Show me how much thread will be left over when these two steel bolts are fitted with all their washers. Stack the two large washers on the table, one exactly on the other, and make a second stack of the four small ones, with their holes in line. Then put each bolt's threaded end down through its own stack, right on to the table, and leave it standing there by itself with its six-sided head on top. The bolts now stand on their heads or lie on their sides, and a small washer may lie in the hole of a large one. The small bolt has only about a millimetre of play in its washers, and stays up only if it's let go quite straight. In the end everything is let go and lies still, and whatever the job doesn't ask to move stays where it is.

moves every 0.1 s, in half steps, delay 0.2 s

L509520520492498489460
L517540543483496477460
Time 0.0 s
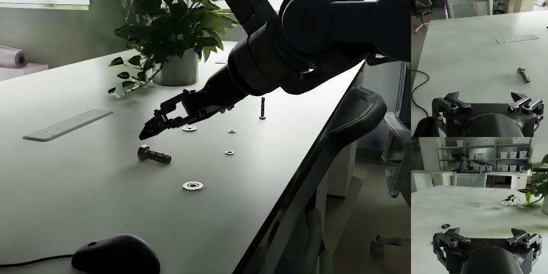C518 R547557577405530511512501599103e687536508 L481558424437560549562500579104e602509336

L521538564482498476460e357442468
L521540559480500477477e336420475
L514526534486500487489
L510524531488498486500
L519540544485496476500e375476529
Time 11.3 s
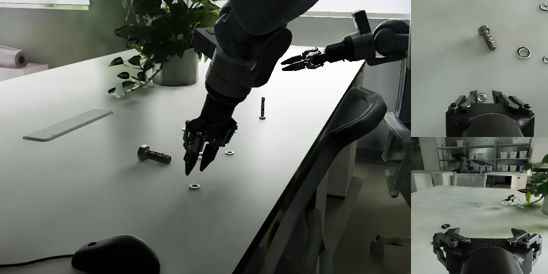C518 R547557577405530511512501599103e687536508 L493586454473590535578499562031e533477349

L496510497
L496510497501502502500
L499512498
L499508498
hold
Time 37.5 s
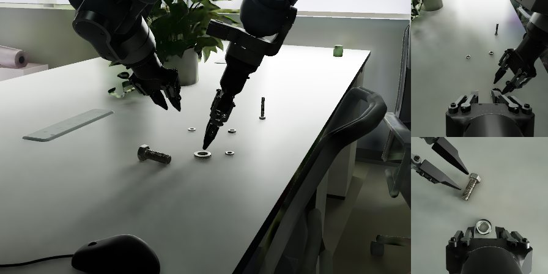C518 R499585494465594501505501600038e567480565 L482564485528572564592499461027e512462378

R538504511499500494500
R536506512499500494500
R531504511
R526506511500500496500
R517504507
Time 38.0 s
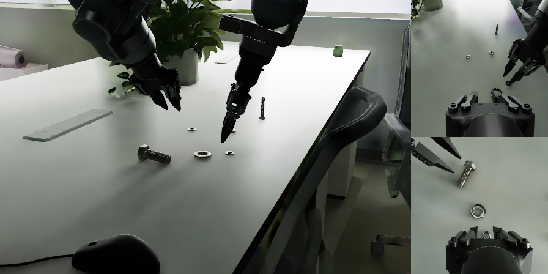C518 R507584497469595500505502600031e572480570 L482564485528572564592499461027e512462378

R509508504
R506514503
R505518504501500497500
R505518504
R503518505
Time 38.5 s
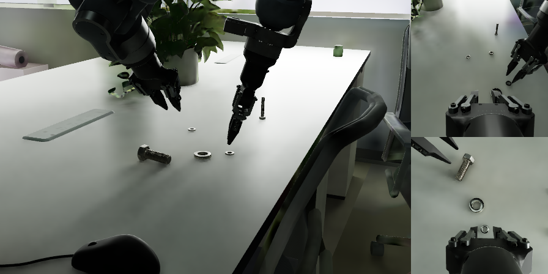C518 R510585498471596500505502600031e574481571 L482564485528572564592499461027e512462378

R504514503
R502506504
hold
hold
hold
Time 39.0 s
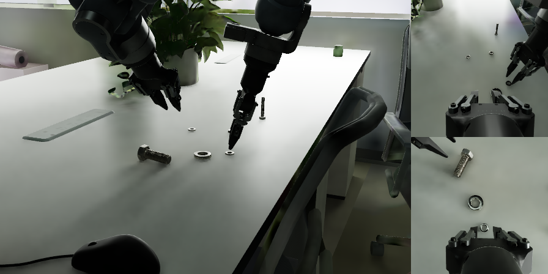C518 R511588498472596500505502600031e574482571 L482564485528572564592499461027e512462378

hold
R499508503
R500514500
R502516499
R504512498
R500508500
R500506500
R500506500
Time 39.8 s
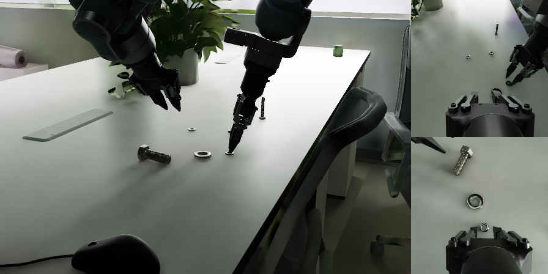C518 R511590498471596500505501600031e573483570 L482564485528572564592499461027e512462378

R502506499
R502506499
R502506499
R500506500
R500500500
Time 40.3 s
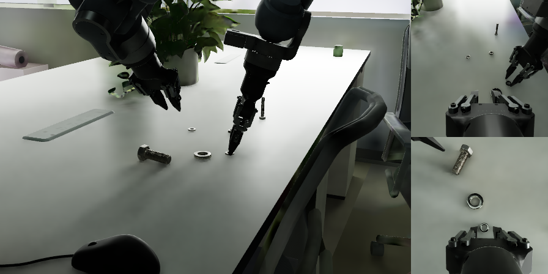C518 R511591498471596500505501600031e573484570 L482564485528572564592499461027e512462378

hold
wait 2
R500502500500500500483
R500502500500500500483
R500502500500500500488
R500502500500500500495
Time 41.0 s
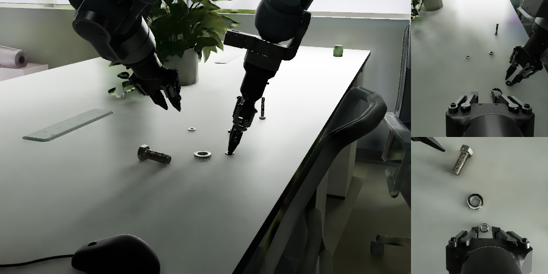C518 R511591498471596500505501600023e573484570 L482564485528572564592499461027e512462378

R500500500500500500495
R500500500500500500495
R501482506500500500505
R505464513
R506464540
R510476561
R517488573
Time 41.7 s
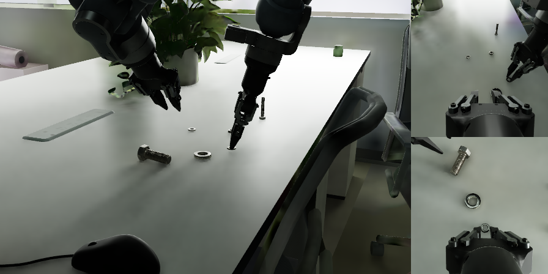C518 R512588500472596500505501600019e575482572 L482564485528572564592499461027e512462378

R511492546e539496529
R511494544e538498527
R514496554
R518498575
R512496551
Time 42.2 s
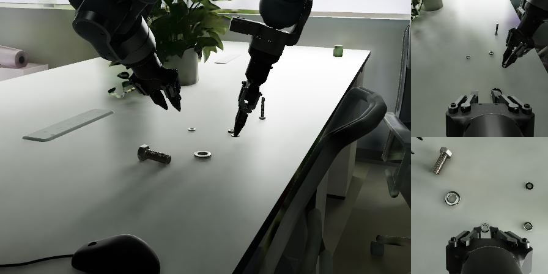C518 R515586514472596500504501600019e586478581 L482564485528572564592499461027e512462378

R511498544
R511498544
R511500553
R508498539
R506498531e511476508
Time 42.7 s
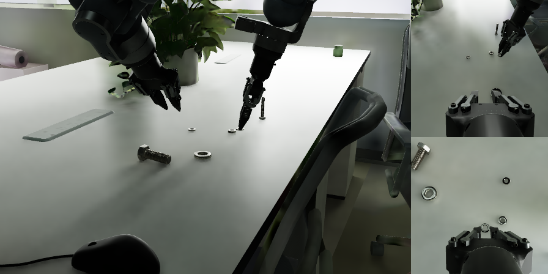C518 R519586528472596500505502600019e596475587 L482564485528572564592499461027e512462378

R503498523502500499500e504474503
R502500520
R500504516
R502506517
R501506515
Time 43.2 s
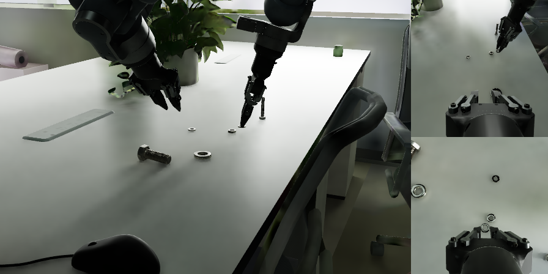C518 R520587534472596500504501600019e599472589 L482564485528572564592499461027e512462378

R503508514e498484501
R503508514e496480500
R500502512
R497498504
R496496502
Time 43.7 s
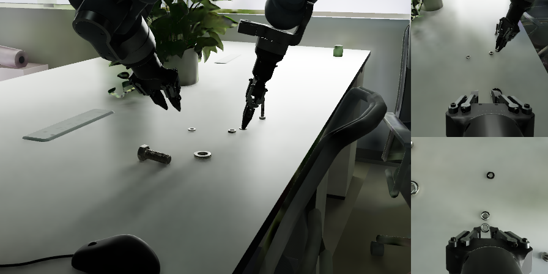C518 R521589537472596500505501600019e600470589 L482564485528572564592499461027e512462378

R496496502
R496496500
R496498500
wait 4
R489498501497500499500
R482498501
R479498503
R484500500
R486502499e479488491
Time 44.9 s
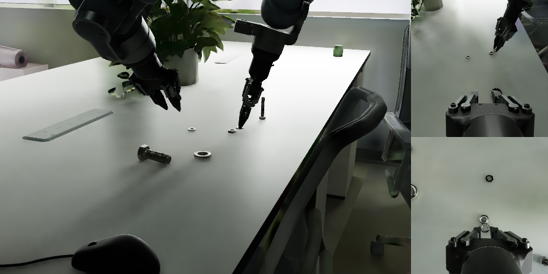C518 R519589538472596500505502600019e598470589 L482564485528572564592499461027e512462378

R486504499e476484490
R486504503
R491504505
R498504501
R502506499
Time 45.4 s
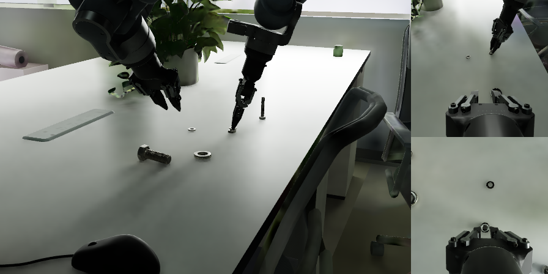C518 R515589537472596500505502600019e595468587 L482564485528572564592499461027e512462378

R504504498e491490496
R504504498e491490496
hold
hold
hold
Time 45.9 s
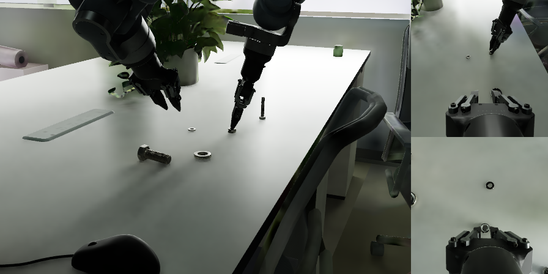C518 R514589538472596500505502600019e593467586 L482564485528572564592499461027e512462378

hold
hold
R501500502500502500514
R501500502500502500509
R500500500500500500506
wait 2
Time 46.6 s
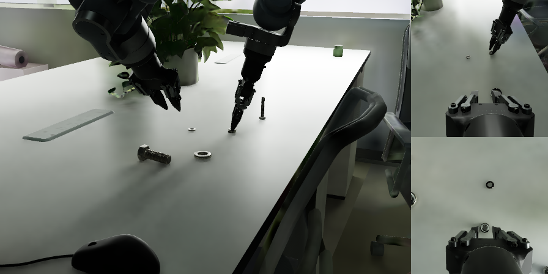C518 R515590537472596500505502600028e593466586 L482564485528572564592499461027e512462378

hold
R496480500
R490462503
R461464508
R436478512
R424486514
R425492518e452486471
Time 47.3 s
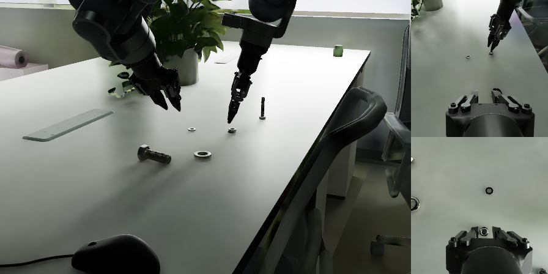C518 R511585538473596499505502600028e592464585 L482564485528572564592499461027e512462378

R435498515e455486472
R449502519
R460504515
R469504510
R478502505e475482479
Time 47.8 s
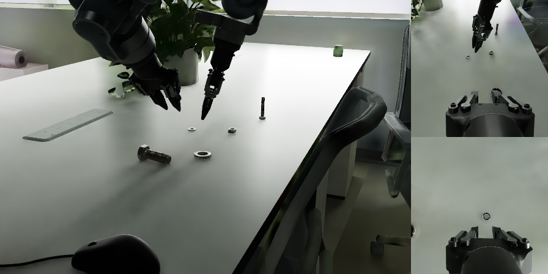C518 R495583541472596499505502600028e583462580 L482564485528572564592499461027e512462378

R484506504e475480479
R488510507
R492514507
R495516503
R495518503e482492485
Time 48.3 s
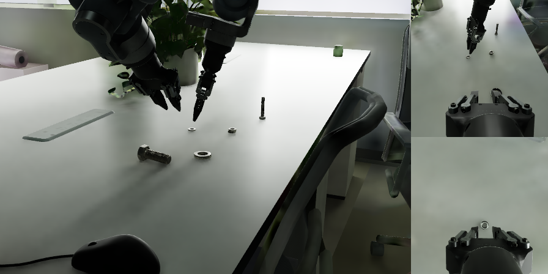C518 R491585542472596499505502600028e578460576 L482564485528572564592499461027e512462378

R494516501e479488482
R495506503
R496500505
hold
hold
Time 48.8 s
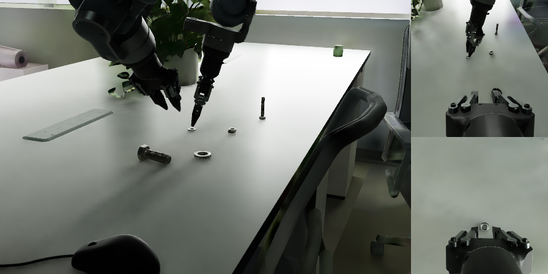C518 R490588542473596499505502600028e575459573 L482564485528572564592499461027e512462378

R498506501
R498512501
R498516501
R500514500e486494487
R500508500e485488485
R499504503
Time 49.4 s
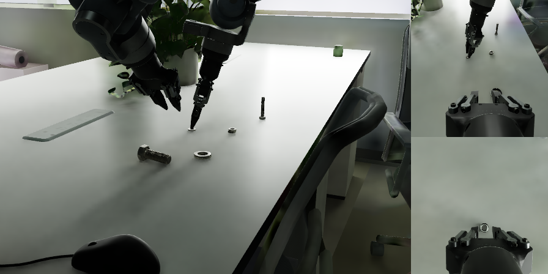C518 R490590542472596499505502600028e574460573 L482564485528572564592499461027e512462378

hold
R500504500
R499506498
R500508500e489492488
R502508499e488490486
R503508501
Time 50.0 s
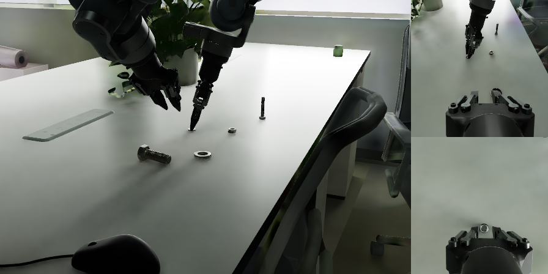C518 R489591542472596499505502600028e573459571 L482564485528572564592499461027e512462378

R505510502
R500500500
hold
hold
hold
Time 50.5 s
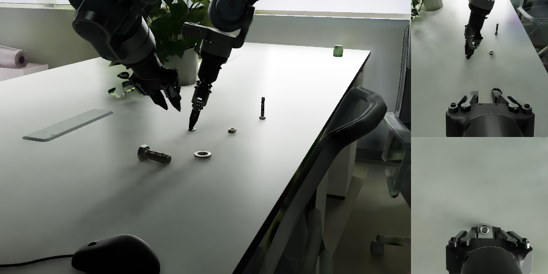C518 R488591542472596499505502600028e571457569 L482564485528572564592499461027e512462378

R500502500501500502486
R500502500501500502486
R502502499500500500490
hold
hold
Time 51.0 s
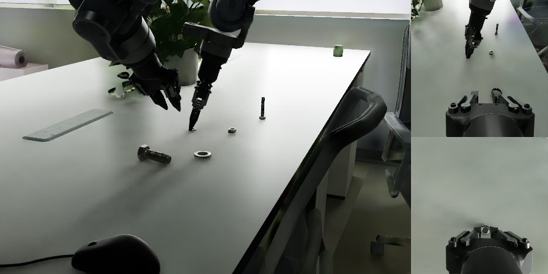C518 R488591542472596500505502600018e571457569 L482564485528572564592499461027e512462378

hold
R502484499500500500506
R504468500
R531466494
R556474490
R562486484
R562492484
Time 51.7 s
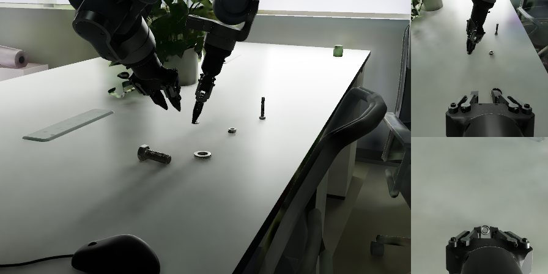C518 R492586542471596500506501600018e574453572 L482564485528572564592499461027e512462378

R565494485
R570498487
R563500486
R551500488
R541500491
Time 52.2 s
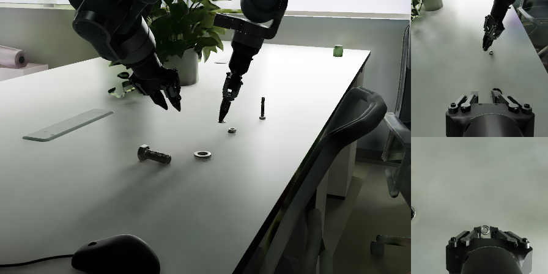C518 R508585539472596500506502600018e582450577 L482564485528572564592499461027e512462378

R533498493
R525498496e519506515
R519498497e516508512
R513502495
R511506494
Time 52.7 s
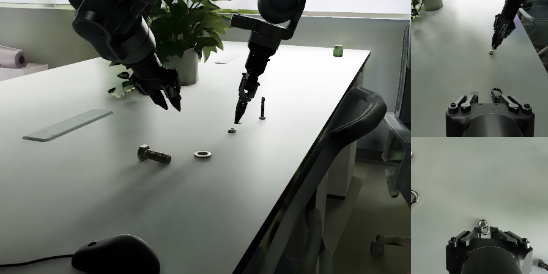C518 R517586538472596500505501600018e587449580 L482564485528572564592499461027e512462378

R510510497
R512512498
R511510499
R506506499
hold
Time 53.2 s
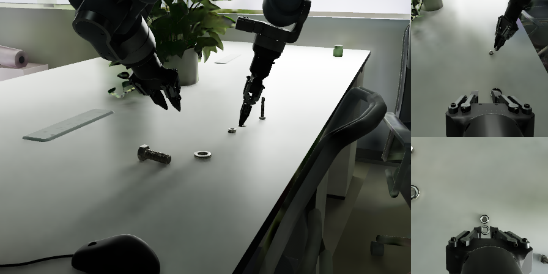C518 R520587537472596500505502600018e588451581 L482564485528572564592499461027e512462378

hold
hold
R489498501502500499500
R480498502
R475496500
R479498500
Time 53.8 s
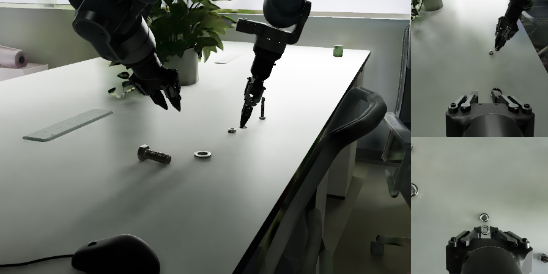C518 R520588537472596500505501600018e587451581 L482564485528572564592499461027e512462378

R483502498
R483502498
R483502498
R484500500
R490502499
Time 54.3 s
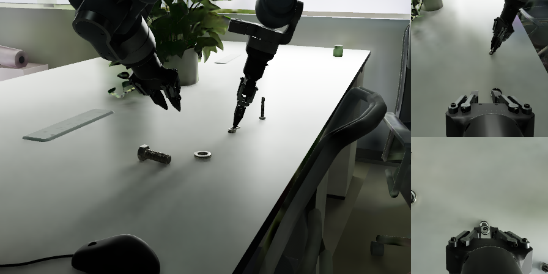C518 R515588538472596501505501600018e585452580 L482564485528572564592499461027e512462378

R495502498
R498500496
R496498497
R496498497
R496498497
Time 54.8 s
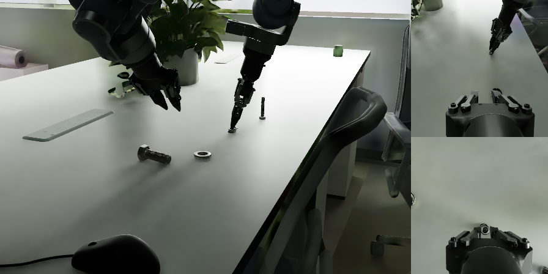C518 R514589538473596501505501600018e584452579 L482564485528572564592499461027e512462378

R498498496
hold
R499500498500498500514
R500500500500498500510
R500500500500500500507
hold
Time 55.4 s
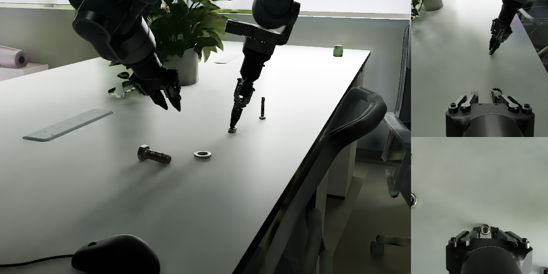C518 R514589537472596500505501600024e584452579 L482564485528572564592499461027e512462378

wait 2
R503506501
R505510502
R505510502
R505508502
R504506503
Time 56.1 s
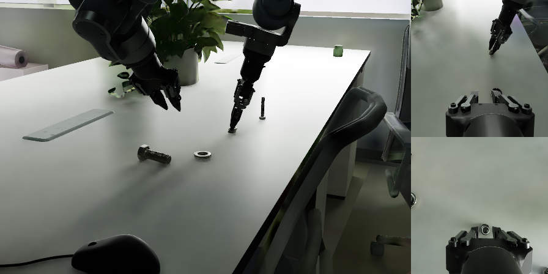C518 R514589537472596500505501600028e583453579 L482564485528572564592499461027e512462378

R504508503
R503508501
R503508501
R503508501
R501506502
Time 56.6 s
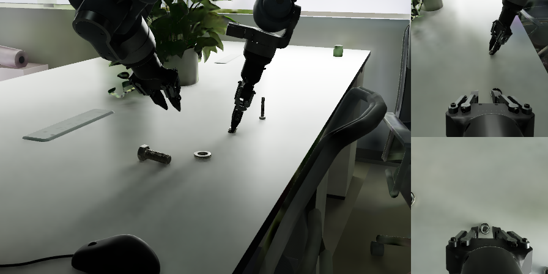C518 R514591538472596500505501600028e583453579 L482564485528572564592499461027e512462378

R503506501
R503508501
R503508501
R500500500
R500500500
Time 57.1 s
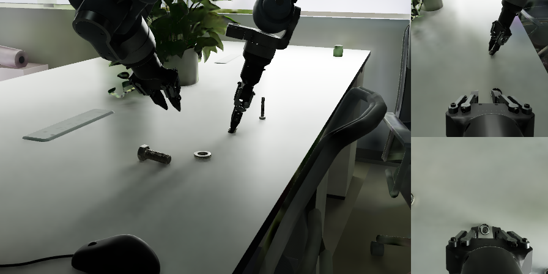C518 R514591538472596500505501600028e583454579 L482564485528572564592499461027e512462378

hold
hold
R502502499500500500489
R502502499500500500489
R502502499500500500492
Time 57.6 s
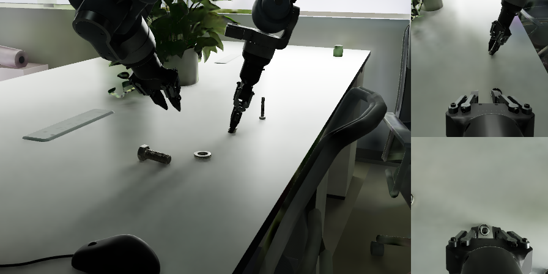C518 R514591538472596500505501600027e583454579 L482564485528572564592499461027e512462378

hold
hold
hold
R502502499500500500514
R502502499500500500514
R501502502500500500511
